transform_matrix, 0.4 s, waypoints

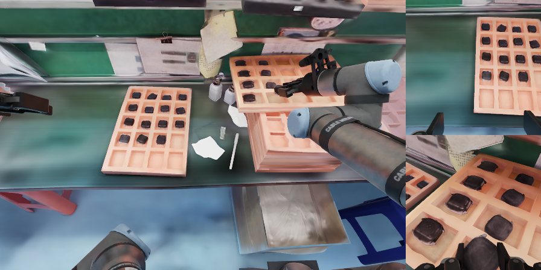R 616 -313 266, 62 37 -70, 52 -86 0, 41. L 378 371 428, 49 0 -87, 1 -100 0, 88. Camera 83 1 774, 54 -3 -84, -3 -100 2
right matrix: 0.595 0.515 0.617 0.616 0.360 -0.857 0.369 -0.313 0.719 0.002 -0.695 0.266; gripper: 0.041
left matrix: 0.874 0.006 0.486 0.378 0.006 -1.000 0.002 0.371 0.486 0.002 -0.874 0.428; gripper: 0.088

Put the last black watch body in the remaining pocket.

right matrix: 0.595 0.510 0.621 0.617 0.353 -0.860 0.369 -0.310 0.722 0.000 -0.692 0.266; gripper: 0.001
